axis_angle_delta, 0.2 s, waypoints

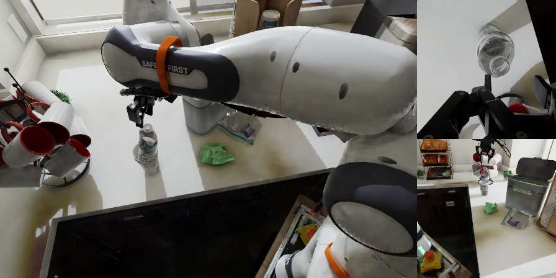R 599 -11 291, 14 20 -97, -34 93 14, 54. Camera 183 229 789, 36 -47 -81, -81 -59 -1

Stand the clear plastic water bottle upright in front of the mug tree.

position: 0.0 -0.8 -1.8; gripper: 5.5
